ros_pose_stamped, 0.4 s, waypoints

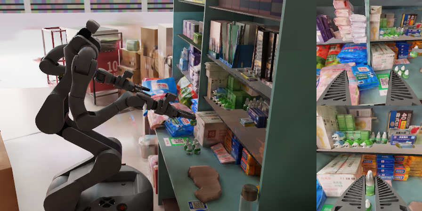R 575 -59 253, 92 13 -37, 14 -99 0, 25. L 339 261 303, 92 0 -39, -1 -100 -2, 119. Base. Camera 216 -1794 966, 8 94 -34, 100 -9 0
right_pose: {position: {x: 0.5748, y: -0.0589, z: 0.2533}, orientation: {x: -0.827, y: -0.056, z: -0.558, w: 0.040}}
right_gripper: {position: 0.0247}
left_pose: {position: {x: 0.3392, y: 0.2609, z: 0.3031}, orientation: {x: -0.833, y: 0.013, z: -0.553, w: 0.006}}
left_gripper: {position: 0.1186}
base: {forward: 0.0000, left: 0.0000, turn_left: 0.000}

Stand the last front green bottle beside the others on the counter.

right_pose: {position: {x: 0.5498, y: -0.0440, z: 0.2006}, orientation: {x: -0.827, y: -0.053, z: -0.558, w: 0.041}}
right_gripper: {position: 0.0176}
left_pose: {position: {x: 0.3390, y: 0.2608, z: 0.3031}, orientation: {x: -0.833, y: 0.013, z: -0.552, w: 0.006}}
base: {forward: -0.0002, left: 0.0000, turn_left: 0.000}
